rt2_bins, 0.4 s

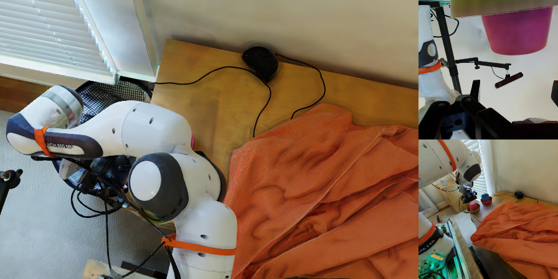R 296 186 127, -30 -95 2, 95 -30 14, 79. Camera 196 6 1338, 22 7 -97, 30 -95 0

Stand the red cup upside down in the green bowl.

0 128 128 128 127 129 128 24
